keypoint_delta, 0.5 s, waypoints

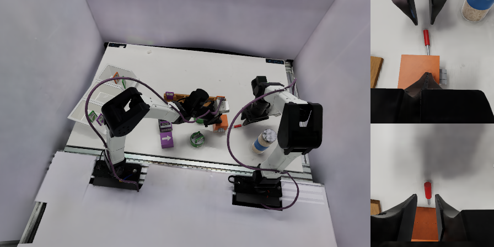R 310 842 462, 10 99 2, 18 0 -98, 26. L 180 803 441, 90 43 6, 6 1 -100, 0. Camera 891, 2 88 47, 100 -2 0

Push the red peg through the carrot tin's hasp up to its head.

R489533497498500504500500496 L490514495490520493490522493
